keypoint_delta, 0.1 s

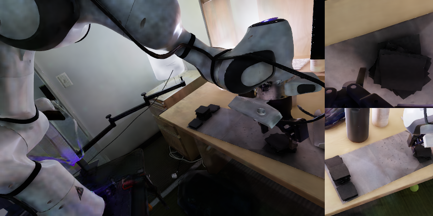R 211 422 390, -1 100 -1, -31 0 95, 87. Camera 457, -18 42 89, 92 38 0

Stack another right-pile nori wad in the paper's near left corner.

R500500500498500504500500496
